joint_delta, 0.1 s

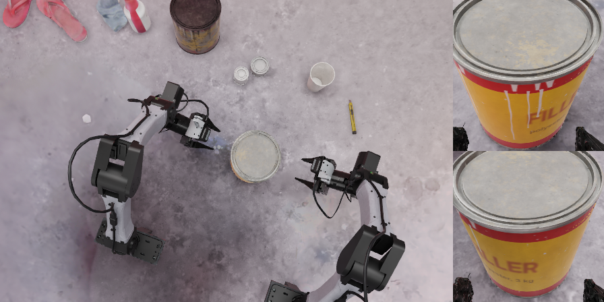R joints -3 130 83 -50 -63 -97, 392 -151 229, 0 89 -45, 100 -1 0, 61. L joints 2 129 82 -46 63 95, 389 145 230, -1 -89 -45, -100 1 -1, 60. Camera 235 35 1291, 12 5 -99, 34 -94 -1

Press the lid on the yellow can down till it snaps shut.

R502501502498502500499 L502499499503500495499
